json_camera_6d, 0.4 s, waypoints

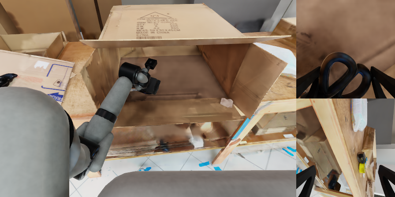R 773 112 437, 6 -43 90, 20 -88 -44, 89. L 13 -59 723, 33 11 94, 88 32 -35, 70. Base. Camera 541, -1 -70 -71
{"right": {"position": [0.773, 0.112, 0.437], "rotation": [-0.979, -0.203, -0.031, 0.196, -0.879, -0.435], "gripper": 0.089}, "left": {"position": [0.013, -0.059, 0.723], "rotation": [0.343, -0.939, -0.009, 0.877, 0.324, -0.353], "gripper": 0.070}, "base": [0.000, 0.000, 0.000]}

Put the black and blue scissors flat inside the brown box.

{"right": {"position": [0.775, 0.110, 0.428], "rotation": [-0.995, -0.096, 0.036, 0.067, -0.877, -0.476], "gripper": 0.090}, "left": {"position": [0.017, -0.062, 0.740], "rotation": [0.340, -0.938, 0.069, 0.895, 0.300, -0.330], "gripper": 0.065}, "base": [0.000, 0.000, 0.000]}
